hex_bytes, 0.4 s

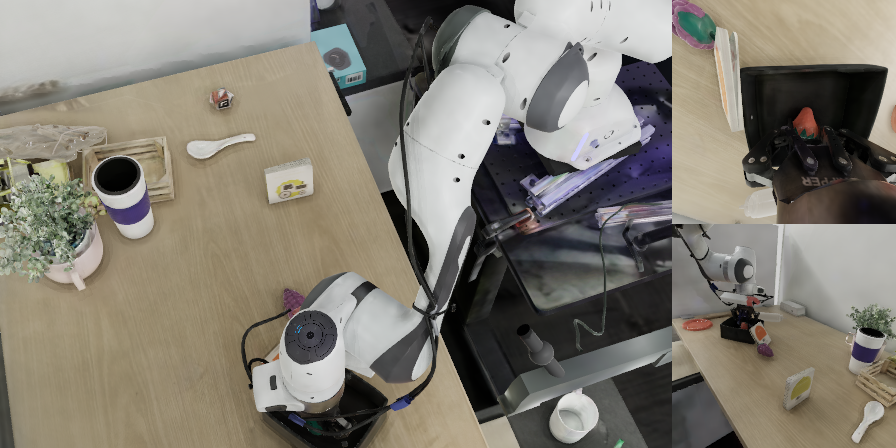R -29 1299 421, 1 100 1, 80 0 -60, 41. Camera 1328, 0 85 52, 100 0 0

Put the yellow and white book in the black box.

8027FC8058057F07FC5FC
